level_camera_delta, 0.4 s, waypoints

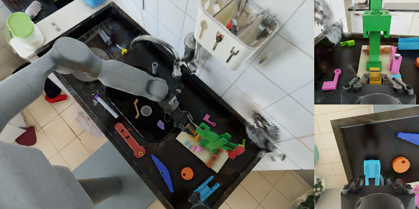R 176 823 -93, 27 94 20, -58 0 81, 37. L 179 880 171, 66 50 -56, -65 0 -76, 24. Camera 1080, 0 94 34, 100 0 0

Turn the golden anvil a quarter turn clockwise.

R500500500500500500501 L501500499500500500518
